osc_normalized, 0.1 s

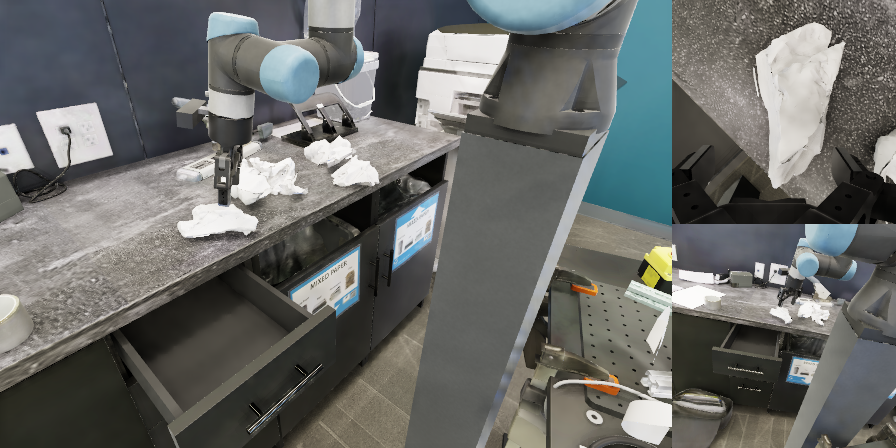R 463 191 106, 13 11 -99, 70 -71 1, 85. Camera -123 526 422, 57 -63 -52, -74 -67 0

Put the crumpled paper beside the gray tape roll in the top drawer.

[0.017, -0.013, -0.002, 0.004, 0.000, -0.013, -1.00]
